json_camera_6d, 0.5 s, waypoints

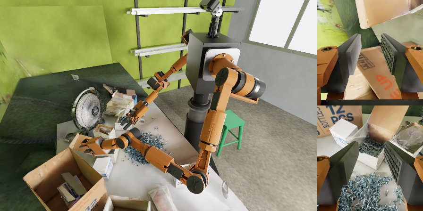R -220 130 986, -69 72 -2, -53 -49 70, 36. L -388 224 814, -75 24 62, 53 78 33, 28. Base. Camera 868, 0 -83 -56
{"right": {"position": [-0.220, 0.130, 0.986], "rotation": [-0.495, -0.493, -0.716, -0.525, -0.487, 0.698], "gripper": 0.036}, "left": {"position": [-0.388, 0.224, 0.814], "rotation": [0.403, -0.572, 0.714, 0.525, 0.784, 0.332], "gripper": 0.028}, "base": [0.000, 0.000, 0.000]}

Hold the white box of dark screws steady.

{"right": {"position": [-0.220, 0.130, 0.986], "rotation": [-0.495, -0.492, -0.716, -0.526, -0.486, 0.698], "gripper": 0.035}, "left": {"position": [-0.397, 0.232, 0.822], "rotation": [0.476, -0.515, 0.713, 0.464, 0.836, 0.293], "gripper": 0.028}, "base": [0.000, 0.000, 0.000]}
